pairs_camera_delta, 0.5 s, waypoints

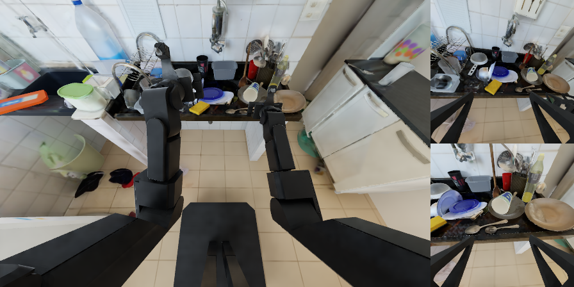R 222 -185 592, 4 -57 82, 100 4 -2, 99. L -102 -204 409, 13 -63 77, 98 -1 -18, 99. Base. Camera 570, 0 -50 -86

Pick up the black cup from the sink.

R: rotation rx=+0.0 ry=+0.0 rz=+0.1 | L: position x=+0 y=+0 z=+0 rotation rx=+0.0 ry=+0.0 rz=-0.1 | base forward=+25 left=-2 turn_left=+1.2
